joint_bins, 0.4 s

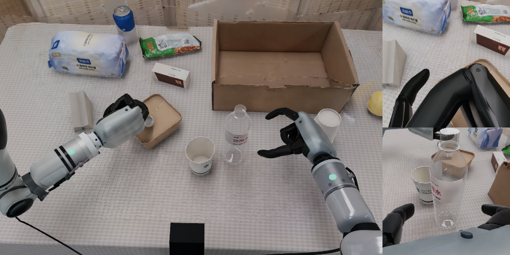R joints 28 -94 0 -102 -58 82 -3, 364 -142 131, 22 91 -36, 97 -23 1, 84, tips -3 86 134, -11 154 143, -18 80 87, -32 84 75, -49 86 65. L joints -58 -105 42 -59 61 97 83, 451 195 115, 81 20 -56, 24 -97 0, 44, tips 19 91 123, 42 128 144, 31 82 79, 47 86 69, 60 82 58. Camera -11 -21 729, 55 6 -84, 6 -100 -4

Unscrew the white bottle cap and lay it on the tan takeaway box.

127 136 127 121 126 128 129 227 128 128 128 128 128 128 128 128 128 128 128 128 128 128 128 130 131 130 131 130 129 122 129 128 128 128 128 128 128 128 128 128 128 128 128 128 128 128
